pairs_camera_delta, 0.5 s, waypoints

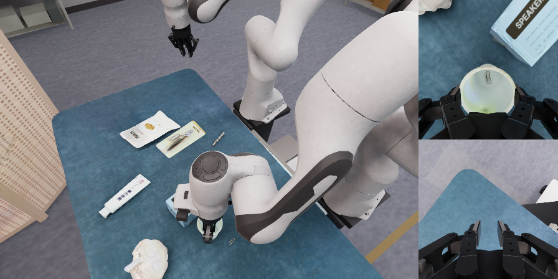R -98 -379 1032, 9 43 90, 93 29 -23, 26. L 3 252 708, 0 62 79, 11 -78 61, 67. Camera 795, 0 -61 -79

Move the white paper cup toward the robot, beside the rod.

R: position x=+0 y=+0 z=+0 | L: position x=+0 y=-18 z=-23 rotation rx=+0.0 ry=+0.0 rz=+0.0 grip=-1
